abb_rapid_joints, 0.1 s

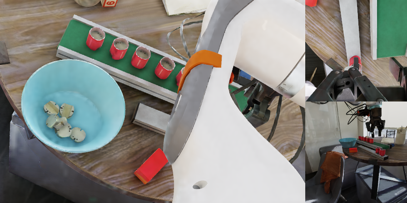R joints -13 27 -29 -73 6 101 81, 567 -413 123, -2 -10 -99, 88 -48 3, 55. Camera 298 0 711, 40 -34 -85, -14 -94 31
MoveAbsJ [-12.5,26.7,-29.1,-73.0,6.4,100.6,80.7], vmax, fine, tool0;
g_MoveTo 54.8;

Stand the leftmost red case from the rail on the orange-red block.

MoveAbsJ [-15.2,25.9,-30.2,-75.1,10.6,99.5,85.5], vmax, fine, tool0;
g_MoveTo 54.3;
